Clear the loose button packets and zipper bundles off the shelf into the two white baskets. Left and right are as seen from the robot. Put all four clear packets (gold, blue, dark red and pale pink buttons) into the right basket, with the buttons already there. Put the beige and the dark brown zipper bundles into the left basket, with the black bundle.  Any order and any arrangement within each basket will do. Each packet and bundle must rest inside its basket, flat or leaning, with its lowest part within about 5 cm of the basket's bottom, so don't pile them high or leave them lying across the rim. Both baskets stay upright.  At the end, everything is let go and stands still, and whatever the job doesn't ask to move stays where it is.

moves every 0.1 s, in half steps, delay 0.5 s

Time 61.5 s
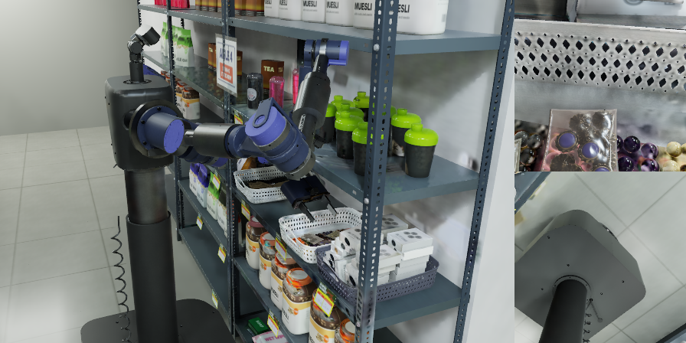C520 R527611565498600502461501408090e515575490 L558683653546543423414500449090e454650771

L504536643501488502500e440552512
L497544641504488502500e442548511
L491548633504488505500e447540507
L486544614504490505500e455532505
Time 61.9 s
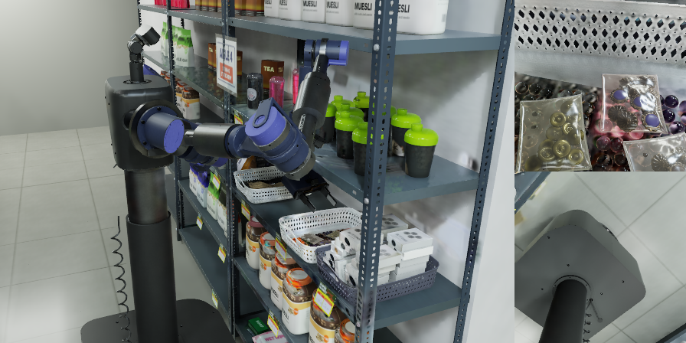C520 R527611565498600502461501408090e515575490 L561682674550542424416500445090e445661775

L485538587503494503500e465524505
L490524552e478514502
L496510521e491506502
L498502504
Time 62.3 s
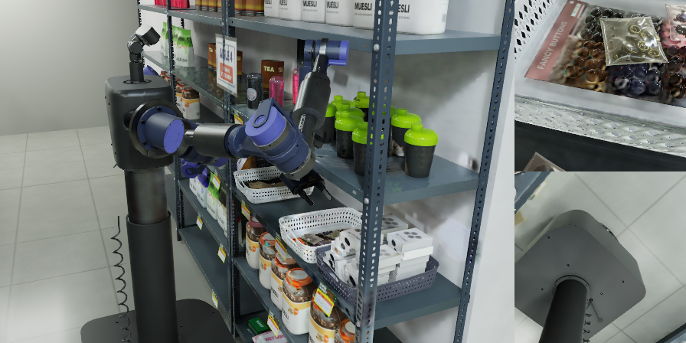C520 R527611565498600502461501408090e515575490 L561690703555544429421500439090e434670777

L500500500
hold
hold
L506508495504504502500
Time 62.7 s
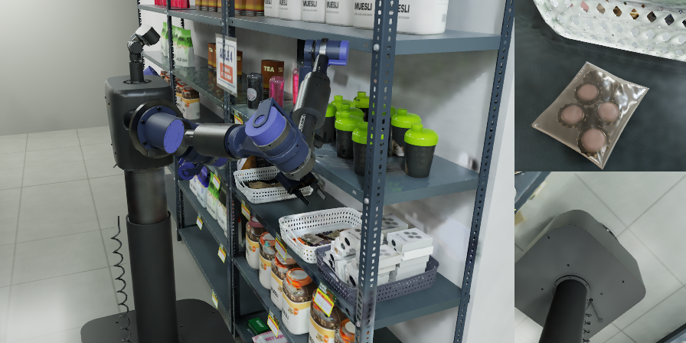C520 R527611565498600502461501408090e515575490 L559696715556546431423500437090e429674778

L510516487505512503500
L513516484505516503500
L511510488503512503500
L511510488504510502500
L513516484504514502500
L513516482505516503500
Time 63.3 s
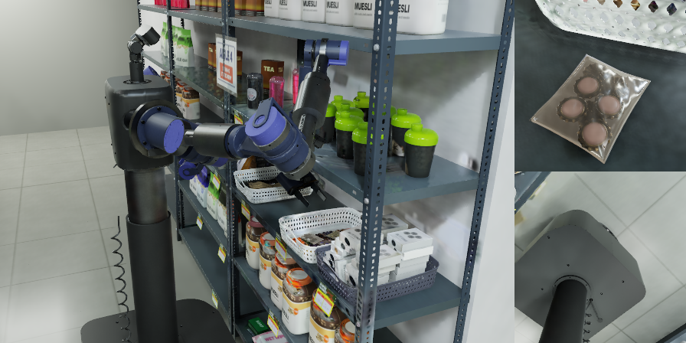C520 R527611565498600502461501408090e515575490 L560698714553548430420501440090e431672778

L511510488503510503500
L510512490504508502500
L511518488504510502500e536466500
L512520486505510503500e539460497
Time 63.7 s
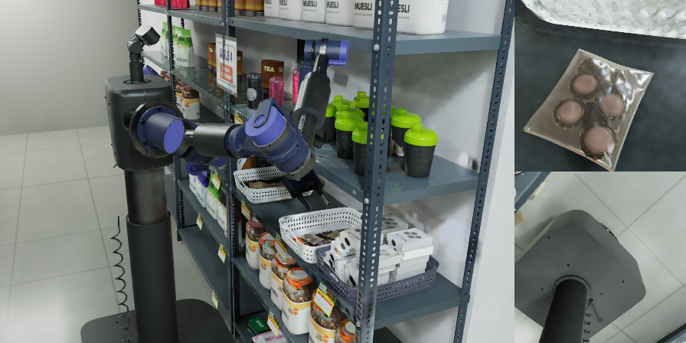C520 R527611565498600502461501408090e515575490 L562702712545552427415501448090e439666778

L513518487505510503500
L510514490504508502500
L508512491
L505516493503500500500
